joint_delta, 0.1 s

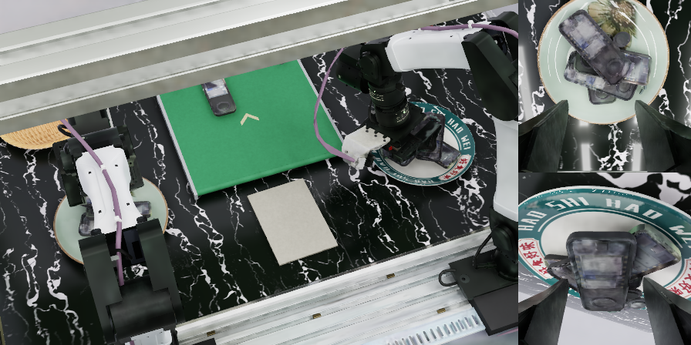R joints 22 107 69 -64 8 -92, 283 -256 48, -13 -22 -97, 89 40 -21, 67. L joints -1 71 53 -37 -1 -1, 292 308 136, 56 1 -83, 1 -100 0, 64. Camera -522 323 1198, 57 -20 -80, -33 -94 0

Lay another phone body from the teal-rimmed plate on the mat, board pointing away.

R499495499501502499501 L500500500500500500501
